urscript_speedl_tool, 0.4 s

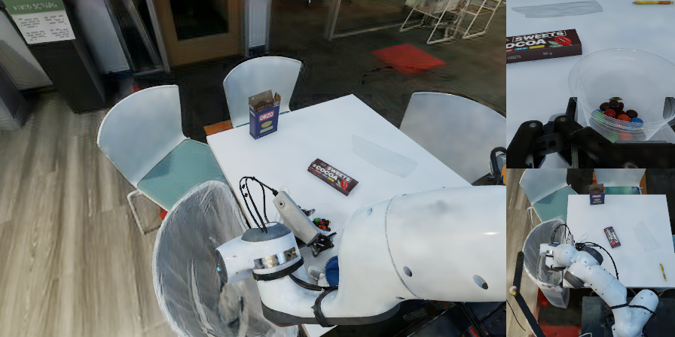R 214 634 345, 79 35 50, 53 -1 -85, 83. Camera 672, 1 76 65, 100 -2 0

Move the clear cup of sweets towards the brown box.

speedl(in_tool([0.002, 0.000, 0.000, 0.00, 0.00, 0.01]), a=5)
rq_move(15)
